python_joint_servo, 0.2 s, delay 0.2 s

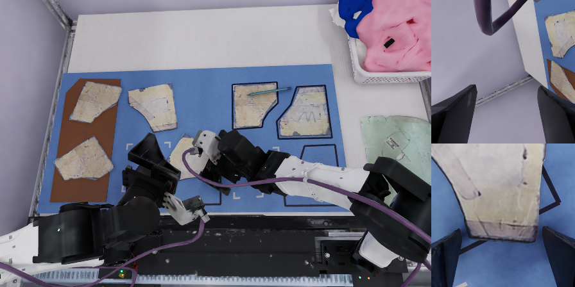R joints 57 102 53 2 -5 -9, 222 54 24, 27 63 -73, 92 -40 0, 88. L joints -76 40 47 -46 -49 67, 193 183 260, 86 -29 -43, -35 26 -90, 65. Camera 4 6 849, 33 7 -94, 3 -100 -7
right.servo_j([0.990, 1.787, 0.926, 0.033, -0.095, -0.153])
right.gripper.move(0.088)
left.servo_j([-1.321, 0.700, 0.814, -0.804, -0.864, 1.162])
left.gripper.move(0.065)

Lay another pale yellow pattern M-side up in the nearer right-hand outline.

right.servo_j([0.988, 1.810, 0.916, 0.066, -0.097, -0.155])
right.gripper.move(0.089)
left.gripper.move(0.066)
